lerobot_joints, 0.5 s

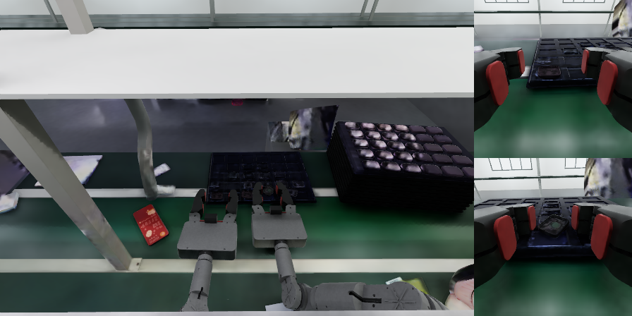R joints 131 -102 -54 26 -16 -64 -29, 767 -135 773, 98 1 -18, 0 -100 -2, 72. L joints -90 -106 156 -48 95 64 -114, 709 83 796, 97 -5 -24, -6 -100 -4, 106. Torso joints 582. Base. Camera 133 0 1529, 74 0 -68, 0 -100 -1
{"right_j1.pos": 131.4, "right_j2.pos": -102.1, "right_j3.pos": -53.8, "right_j4.pos": 26.2, "right_j5.pos": -15.5, "right_j6.pos": -64.4, "right_j7.pos": -28.7, "right_grip.pos": 68, "left_j1.pos": -89.9, "left_j2.pos": -105.9, "left_j3.pos": 155.6, "left_j4.pos": -47.7, "left_j5.pos": 94.6, "left_j6.pos": 63.7, "left_j7.pos": -114.3, "left_grip.pos": 100, "t1.pos": 582.0, "forward.pos": 0.0, "left.pos": 0.0, "turn_left.pos": 0.0}

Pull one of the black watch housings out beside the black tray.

{"right_j1.pos": 131.4, "right_j2.pos": -102.1, "right_j3.pos": -53.9, "right_j4.pos": 26.0, "right_j5.pos": -15.5, "right_j6.pos": -64.3, "right_j7.pos": -28.6, "right_grip.pos": 68, "left_j1.pos": -89.9, "left_j2.pos": -105.9, "left_j3.pos": 155.6, "left_j4.pos": -47.7, "left_j5.pos": 94.6, "left_j6.pos": 63.7, "left_j7.pos": -114.3, "left_grip.pos": 100, "t1.pos": 582.0, "forward.pos": -0.1, "left.pos": -0.1, "turn_left.pos": 0.0}
